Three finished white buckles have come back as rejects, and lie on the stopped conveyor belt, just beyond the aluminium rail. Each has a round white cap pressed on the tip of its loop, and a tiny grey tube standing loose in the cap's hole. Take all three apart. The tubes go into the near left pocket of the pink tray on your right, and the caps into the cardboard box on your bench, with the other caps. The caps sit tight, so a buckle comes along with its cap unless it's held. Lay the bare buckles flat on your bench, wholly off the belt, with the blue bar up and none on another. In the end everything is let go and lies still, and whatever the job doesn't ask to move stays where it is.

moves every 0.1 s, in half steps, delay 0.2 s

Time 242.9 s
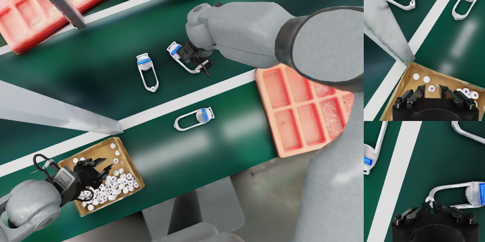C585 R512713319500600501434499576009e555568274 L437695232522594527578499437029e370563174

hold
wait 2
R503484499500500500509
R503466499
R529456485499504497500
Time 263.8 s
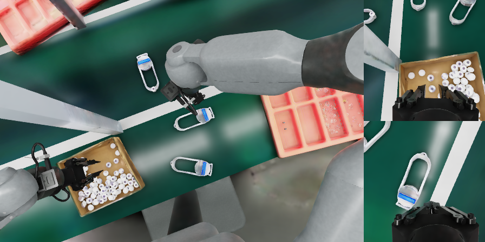C585 R509705285508599492432511572004e572571272 L430695229533594512536499407029e368565168

R613496463493512495500
R612496465493512495500
R611498462493512495500
R608498464493514495500
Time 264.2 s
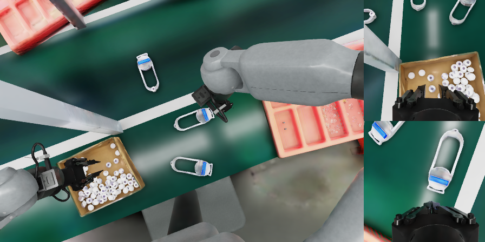C585 R532705278511599487438517577004e587567265 L430695229533594512536499407029e368565168

R609498462493514495500
R609498462493512495500e572496440
R605498460493514495500e569500437
R606498463493514495500
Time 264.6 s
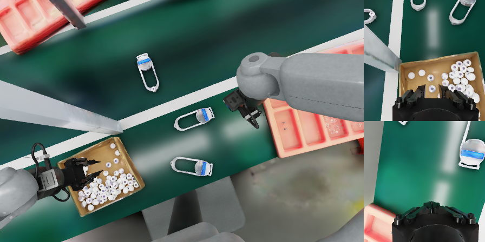C585 R557705269514597480446524581004e604567253 L430695229533594512536499407029e368565168

R604500462492514497500
R604502464492514497500
R603504466494514498500
R583524476496512499500e532510458
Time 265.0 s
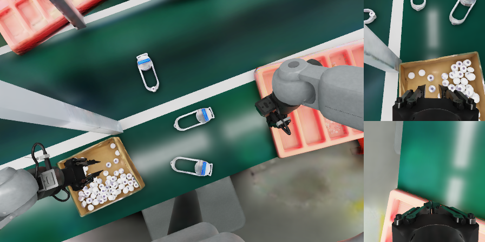C585 R576705262515595474452530583004e615568242 L430695229533594512536499407029e368565168

R561540483496508499500
R538544488
R525540490
R509522493e497510509
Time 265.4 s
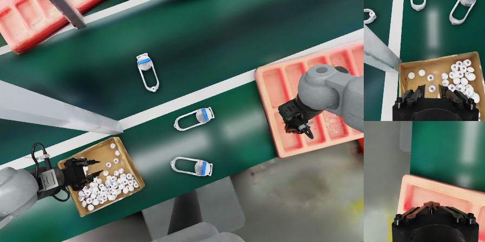C585 R591710258515594471457533584004e621570234 L430695229533594512536499407029e368565168

R501508498e495498509
hold
R503498503
R503498503
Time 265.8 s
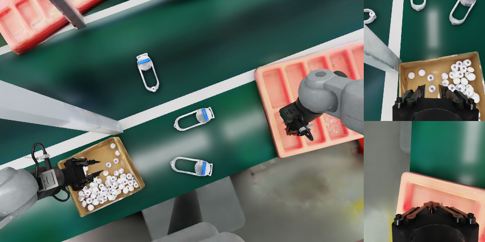C585 R593714256515594470458533584004e622573235 L430695229533594512536499407029e368565168

hold
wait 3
R500500500501502498514
R500500500500502500511
R496474499500500500507
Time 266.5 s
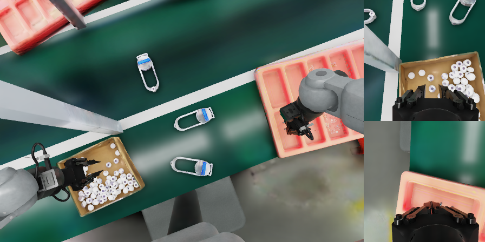C585 R593714257515594470459533585005e621572235 L430695229533594512536499407029e368565168

R497448501
R464450525504484499500
R426468542509474505500
R400486543506468506500
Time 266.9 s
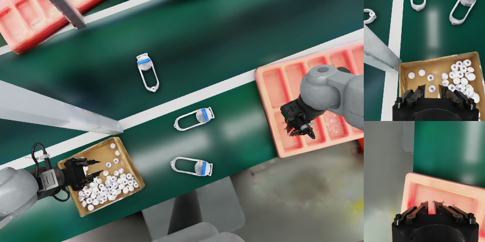C585 R591708257516594470458534584014e618567237 L430695229533594512536499407029e368565168

R397498545507466505500
R396504544505466504540e436502575
R396502542505466504540
R395502546505466504540
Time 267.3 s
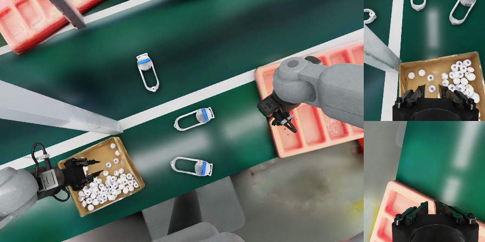C585 R573705267517596479439527575019e611566246 L430695229533594512536499407029e368565168

R395502546505466504529
R396502548505464504518
R397502547504464506508
R394502550504466506500
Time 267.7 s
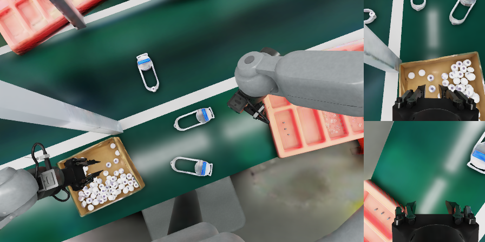C585 R552705277518597486423522559067e595565259 L430695229533594512536499407029e368565168

R393502552504466506500
R393502552504466506500
R394502550504468506500
R394502550504468508500
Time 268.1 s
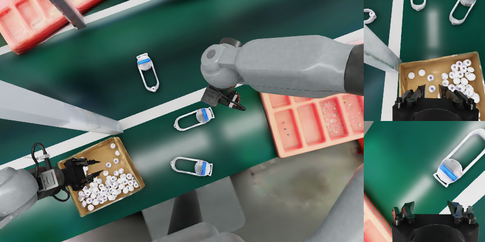C585 R531705286515599493410517539072e579565267 L430695229533594512536499407029e368565168

R391502551504466508500
R391502551504466508500
R389502550502466507500
R392502549502468507500
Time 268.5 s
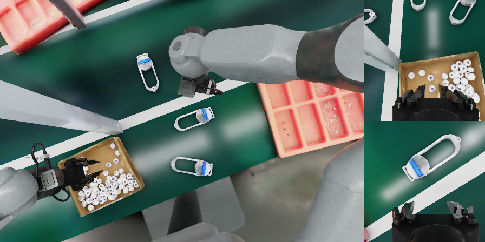C585 R510705296511599498402511517072e563567272 L430695229533594512536499407029e368565168

R389502550502468507500
R390502548501468509500
R389502550501468509500
R394506548502470507500
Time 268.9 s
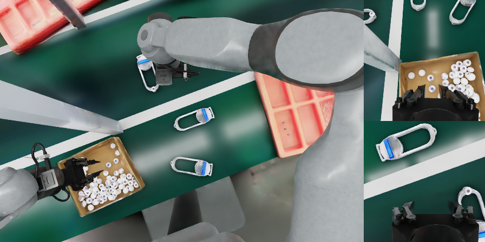C585 R488705306506600500400506493072e548572275 L430695229533594512536499407029e368565168

R394510548502470507500
R419520533500478506500
R441528524499486504500e464564500
R471522509499494502500e487546502
